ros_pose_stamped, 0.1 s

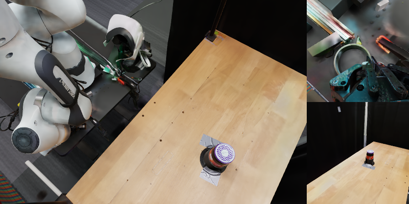R 152 -151 -1, -31 32 -90, 72 70 0, 5. Camera 581 -147 785, -30 33 -90, 74 67 0
pose: {position: {x: 0.1520, y: -0.1511, z: -0.0010}, orientation: {x: -0.378, y: -0.897, z: -0.088, w: 0.210}}
gripper: {position: 0.0049}

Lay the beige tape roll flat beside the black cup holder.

pose: {position: {x: 0.1568, y: -0.1429, z: 0.0387}, orientation: {x: -0.376, y: -0.898, z: -0.087, w: 0.211}}
gripper: {position: 0.0000}
